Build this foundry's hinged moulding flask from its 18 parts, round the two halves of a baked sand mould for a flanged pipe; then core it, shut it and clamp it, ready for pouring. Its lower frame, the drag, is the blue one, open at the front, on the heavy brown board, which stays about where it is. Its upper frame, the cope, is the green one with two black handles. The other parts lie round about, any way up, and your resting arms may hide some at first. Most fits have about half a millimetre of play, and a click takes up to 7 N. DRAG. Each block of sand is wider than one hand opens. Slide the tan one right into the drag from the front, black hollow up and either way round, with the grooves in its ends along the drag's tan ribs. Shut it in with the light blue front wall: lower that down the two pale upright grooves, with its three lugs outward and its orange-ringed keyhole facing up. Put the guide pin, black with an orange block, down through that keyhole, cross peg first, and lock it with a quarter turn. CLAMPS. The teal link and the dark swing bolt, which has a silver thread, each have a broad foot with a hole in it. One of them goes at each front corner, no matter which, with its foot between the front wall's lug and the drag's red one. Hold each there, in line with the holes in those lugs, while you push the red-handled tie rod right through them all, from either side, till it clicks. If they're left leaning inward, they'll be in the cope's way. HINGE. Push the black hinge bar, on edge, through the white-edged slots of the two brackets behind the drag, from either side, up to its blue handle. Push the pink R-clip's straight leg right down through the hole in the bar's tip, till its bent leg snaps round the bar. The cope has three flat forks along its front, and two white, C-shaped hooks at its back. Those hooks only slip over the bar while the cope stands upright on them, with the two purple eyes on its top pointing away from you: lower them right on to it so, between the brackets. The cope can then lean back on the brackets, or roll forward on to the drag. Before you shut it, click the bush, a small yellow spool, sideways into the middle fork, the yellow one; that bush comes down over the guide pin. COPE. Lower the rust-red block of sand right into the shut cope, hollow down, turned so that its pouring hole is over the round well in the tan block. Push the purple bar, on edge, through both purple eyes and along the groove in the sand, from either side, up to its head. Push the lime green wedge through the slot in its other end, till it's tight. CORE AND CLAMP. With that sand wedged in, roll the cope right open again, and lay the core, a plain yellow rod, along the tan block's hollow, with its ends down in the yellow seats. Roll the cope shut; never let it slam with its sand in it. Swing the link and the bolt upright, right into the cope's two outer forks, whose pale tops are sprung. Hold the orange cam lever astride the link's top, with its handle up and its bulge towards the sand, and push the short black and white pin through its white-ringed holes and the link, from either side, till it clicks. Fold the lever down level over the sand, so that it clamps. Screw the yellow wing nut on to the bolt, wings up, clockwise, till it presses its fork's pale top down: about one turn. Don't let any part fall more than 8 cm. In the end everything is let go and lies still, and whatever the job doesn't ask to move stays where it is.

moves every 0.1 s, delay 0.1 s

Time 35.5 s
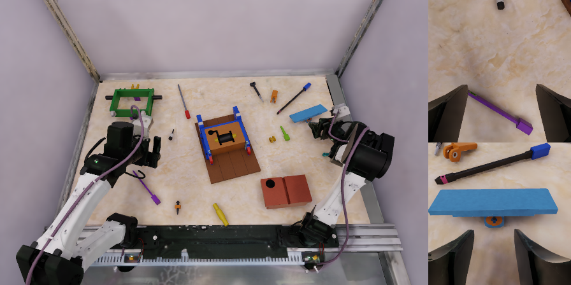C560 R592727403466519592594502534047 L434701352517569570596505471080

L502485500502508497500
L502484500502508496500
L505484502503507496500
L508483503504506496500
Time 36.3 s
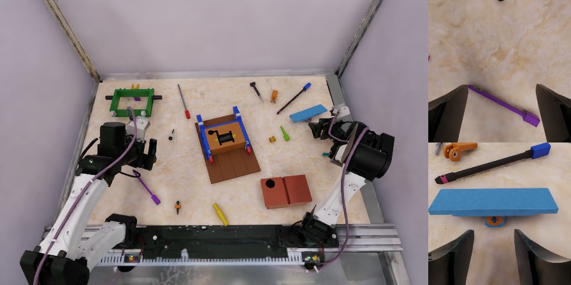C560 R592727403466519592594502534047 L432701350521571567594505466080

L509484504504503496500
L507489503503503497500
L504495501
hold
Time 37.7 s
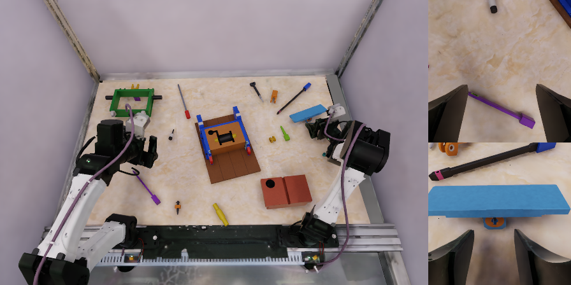C560 R590733406465521591594503535047 L434697351526567569593503463080

R497500513
R496500510
R496500510
R496500510
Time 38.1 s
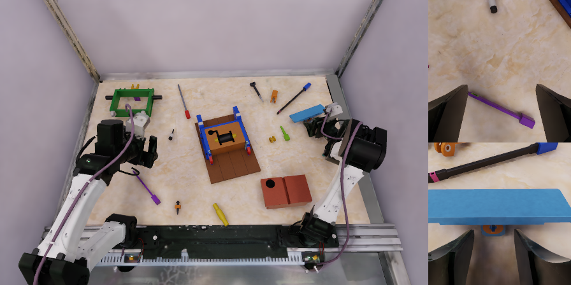C560 R590734408466520592594501535047 L434697351526567569593503463080

R496500511
R497499509
R497497507
R498496505
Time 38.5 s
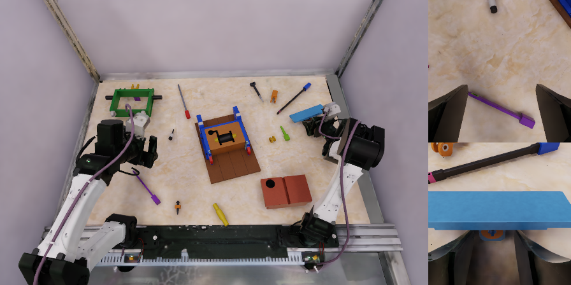C560 R589735410466520592594501535047 L434697351526567569593503463080

R498496504
R498496504
R498496504
R498498503
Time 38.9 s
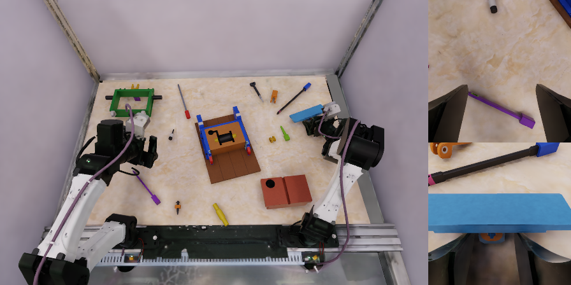C560 R589735411466519592594500534047 L434697351526567569593503463080

R499499501
hold
hold
R500500500500500500460
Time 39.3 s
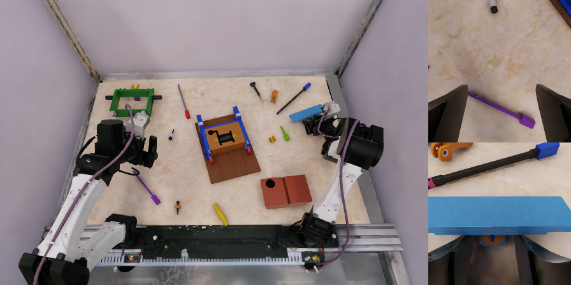C560 R589734411467519592594500534047 L434697351526567569593503463080

R500500500500499500460
R500500500500499500466
R500500500500499500473
R499500499500499500473
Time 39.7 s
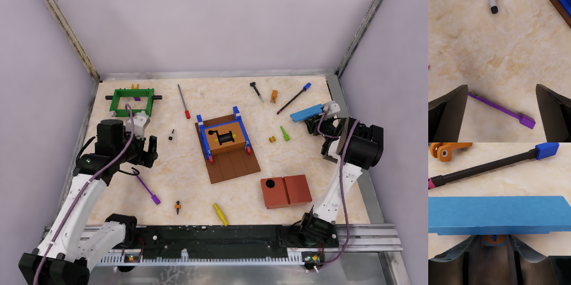C560 R589734411467519592594500534028 L434697351525567569593503463080

R500500499500499500473
R500494499
R499487499
R500476499
R500466499
R500467499
R500470500
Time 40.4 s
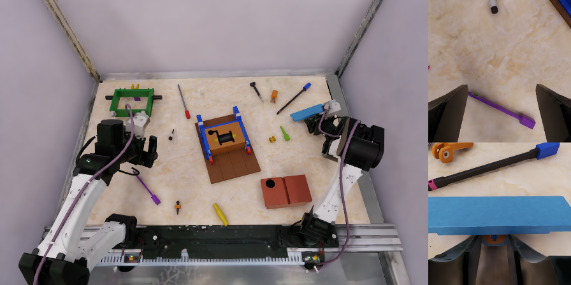C560 R589732411466520592594502534028 L434697351525567569593503463080

R500480500
R500487499
R500487499
R501486500
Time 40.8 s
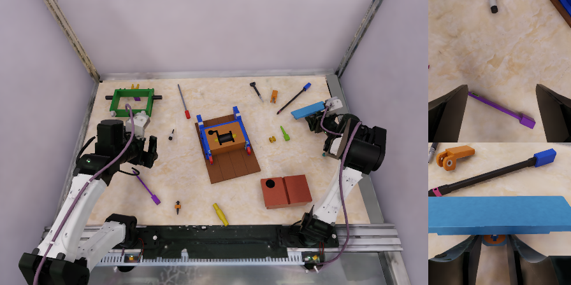C560 R589729411466521592594502534028 L434697351525567569593503463080

R500485501
R500487501
R500492501
hold
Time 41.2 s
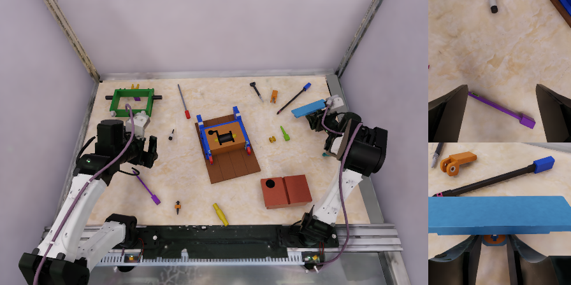C560 R588726411466519592594501535028 L434697351525567569593503463080

R501502500
R500502500
R500502500
R500502500
R501502500
R501502500
R501502500
R500502500
R500502500
R488498494494501498490
R475493487489502497490
R468489482486502495490
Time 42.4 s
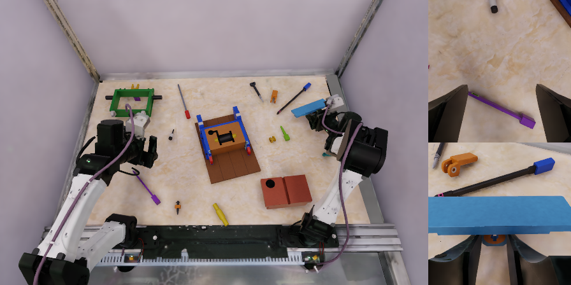C560 R588725411466521592594502535028 L434697351525567569593503463080

R460486477485502494490
R462494474482503494490
R468508471478505495490
R468516468475506495490
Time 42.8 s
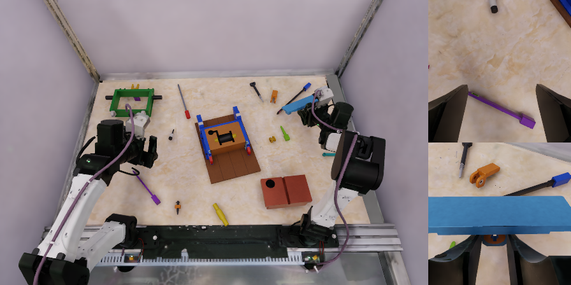C560 R575715408466529589593498536028 L434697351525567569593503463080

R467517467475507495490
R470514469476507495490
R470509470478506494490
R471504472478507493490
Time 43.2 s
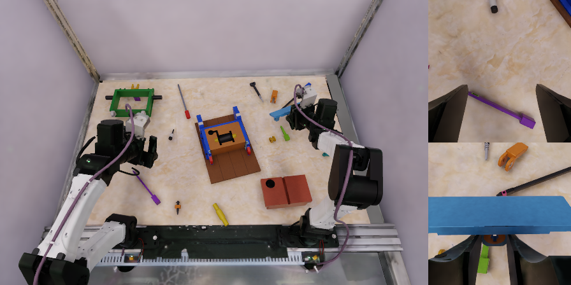C560 R561716399469550581593500536028 L434697351525567569593503463080

R474500476480507494490
R472498475480508494490
R472499473480509494490
R475501473480509494490
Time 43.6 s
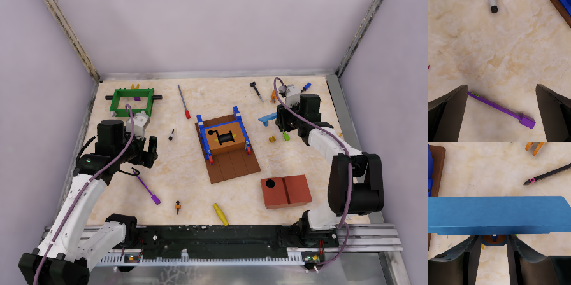C560 R551714394472562573593499536028 L434697351525567569593503463080

R473501472480509494490
R473500472480509494490
R476501474481509494490
R473505473480509493490
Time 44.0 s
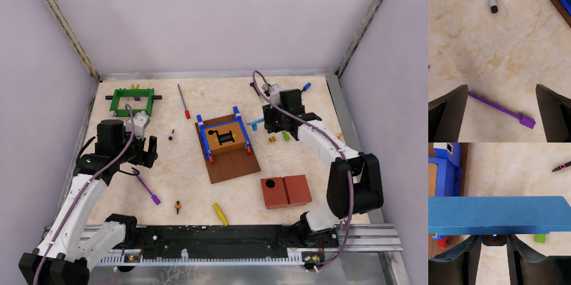C560 R539711388476573564594500535028 L434697351525567569593503463080

R473511472478509492490
R476515472478509491490
R475515470477509491490
R475513469477509490490
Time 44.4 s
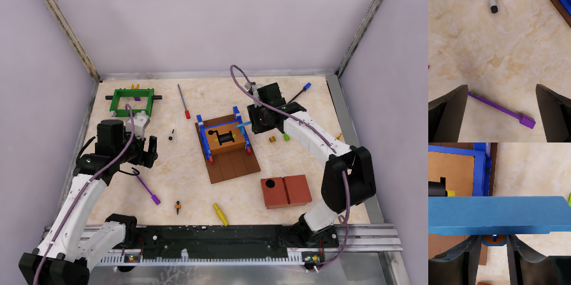C560 R527709382480583552594501533028 L434697351525567569593503463080

R478512472479509490490
R476513470479508489490
R477514468478508489490
R479513470479508488490
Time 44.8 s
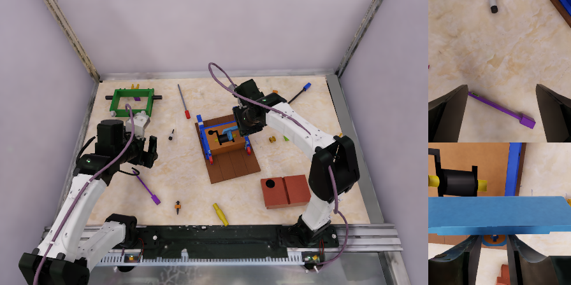C560 R516709376485591539595502531028 L434697351525567569593503463080

R482514471480508489490
R489515473482507489490
R494515475484507489490
R496514478486506490490
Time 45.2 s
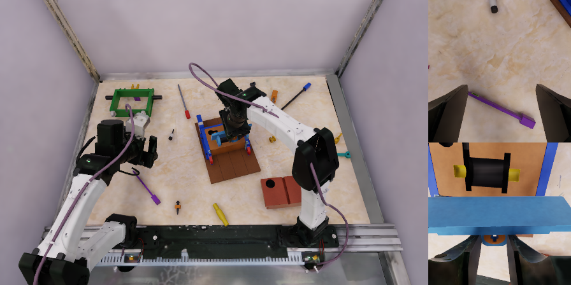C560 R506710371490596525596502529028 L434697351525567569593503463080

R497512480488505491490
R499512482490504492490
R502514485492504492490
R504516488493504493490
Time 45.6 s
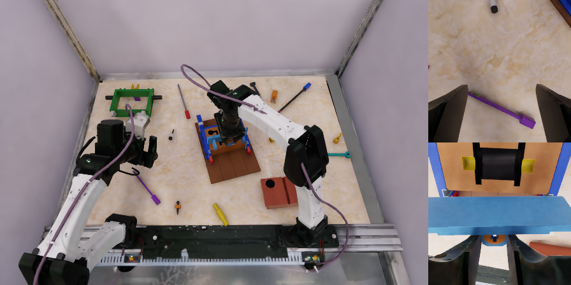C560 R503711368494598519596501527028 L434697351525567569593503463080

R505519490494503493490
R506520491494503494490
R506519491495502494490
R506518491495502494490
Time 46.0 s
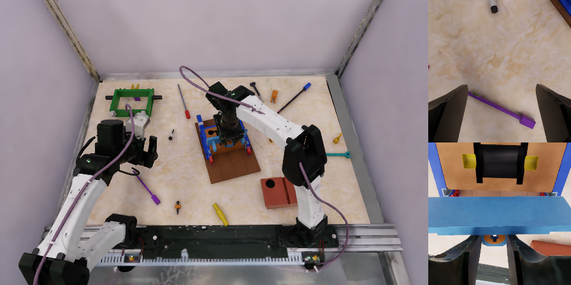C560 R502712367495598518597500526028 L434697351525567569593503463080

R506518492495502494490
R506518492495502494490
R506518492495502494490
R506518492495502494490
R506516492495502495490
R505511494497502496490
R504504497499501497490
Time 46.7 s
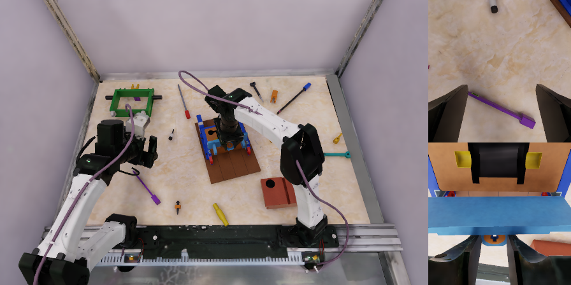C560 R503716366498599514597498525028 L434697351525567569593503463080

R503499499
R502498500
R502498500
R502498500
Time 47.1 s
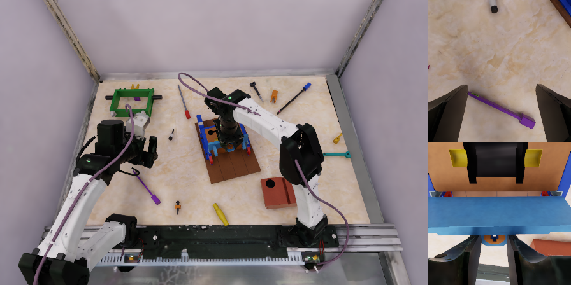C560 R503717366500599513597497524028 L434697351525567569593503463080

R502498499
R501498500
R500498500
R500498500
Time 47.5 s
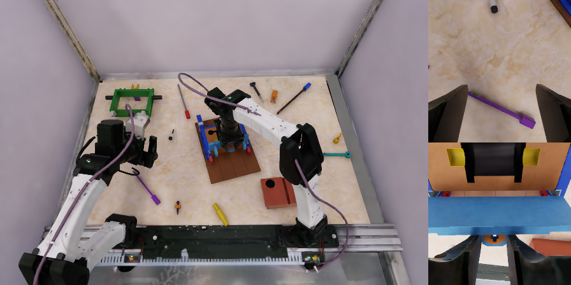C560 R504717365501599513597496524028 L434697351525567569593503463080

R500498501
R499498501
R499498501
R499499501
R500501501
R500503501
R500505501
R500506501
R500507501
R500507502
R499507502
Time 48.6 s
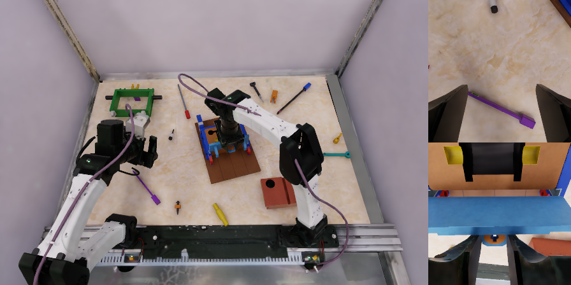C560 R504717365501599512597496524028 L434697351525567569593503463080

R499507503
R500508502
R500508502
R500508502
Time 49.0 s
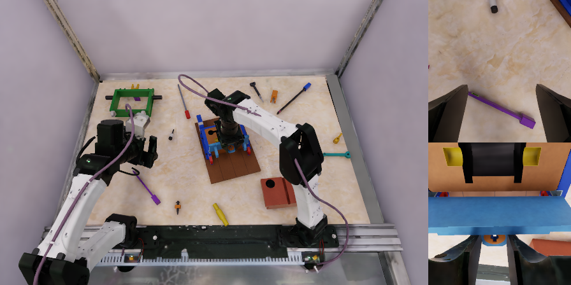C560 R504718365501599512597496524028 L434697351525567569593503463080

R499508503
R499508503
R500510503
R500512502
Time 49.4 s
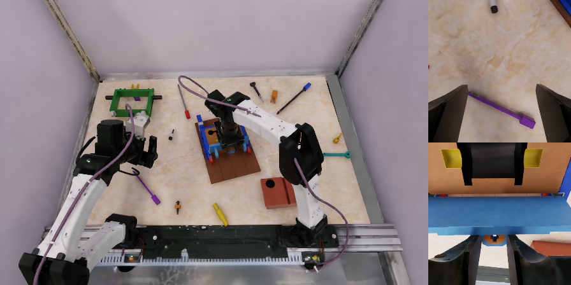C560 R504720365501599513597496524028 L434697351525567569593503463080

R500510502
R501508502
R501506501
R501506501
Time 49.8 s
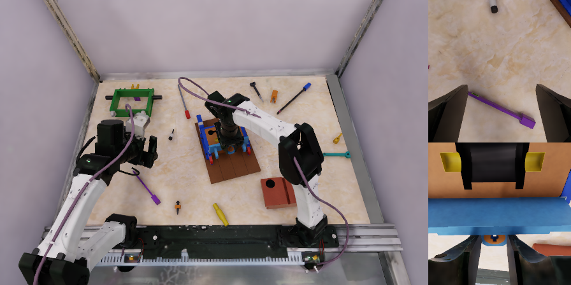C560 R504721365501599513597496524028 L434697351525567569593503463080

R501505501
R501505501
R501504501
R500502501
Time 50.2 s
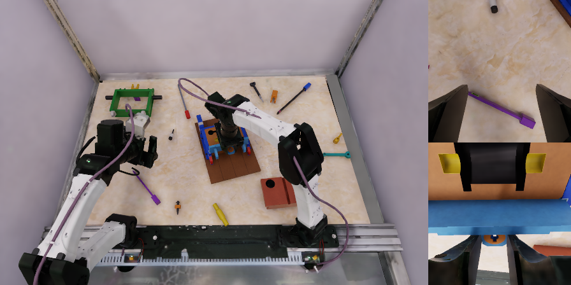C560 R504722365501599513597496524028 L434697351525567569593503463080

hold
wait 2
R499503501
R499506501
R499509501
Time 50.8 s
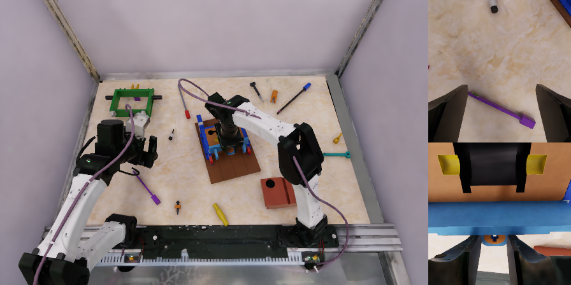C560 R504723365501599513597496524028 L434697351525567569593503463080

R500511501
R499509501
R500510501
R500510501
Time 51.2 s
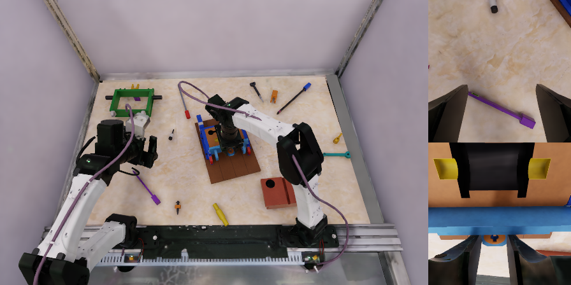C560 R504725365501599514597496524028 L434697351525567569593503463080

R500510501
R500507501
R500505501
R500504501
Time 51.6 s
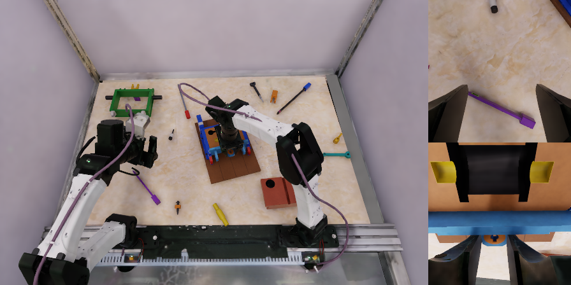C560 R504727365500599514597496525028 L434697351525567569593503463080

R500504501
R500504501
R500504501
R500503501
R500503501
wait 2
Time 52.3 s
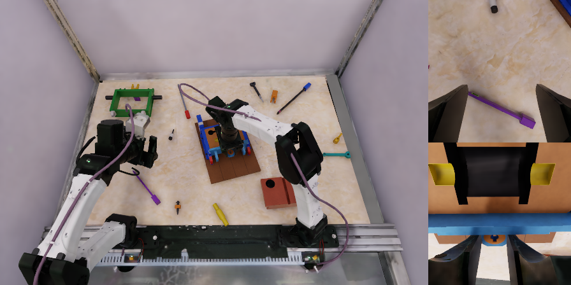C560 R504727365500599513597496524028 L434697351525567569593503463080

hold
R500503501
R500506501
R500508501
R500510501
R500510501
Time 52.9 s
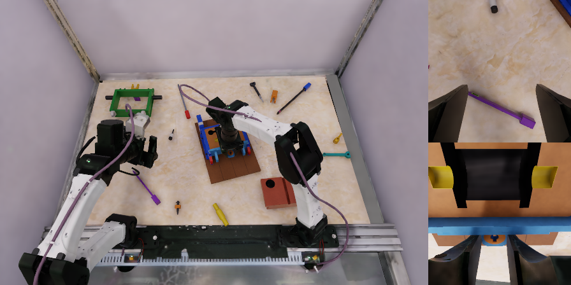C560 R504729365500599513597497524028 L434697351525567569593503463080

R500510501
R500507501
R500504501
R500502501
